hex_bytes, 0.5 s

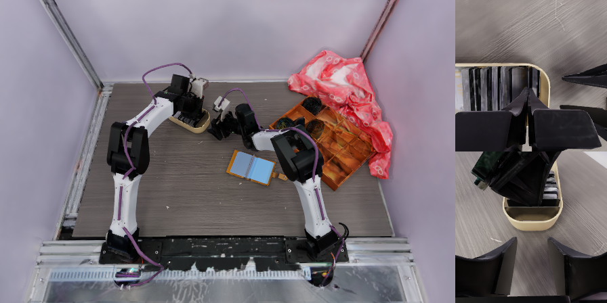R -74 919 636, -82 30 48, 51 1 86, 49. L -127 915 679, 45 77 46, 83 -17 -53, 0. Camera 966, -1 87 49, 100 2 0

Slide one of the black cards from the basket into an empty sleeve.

8008008008008008007159CB7FC5D4809803801FFF
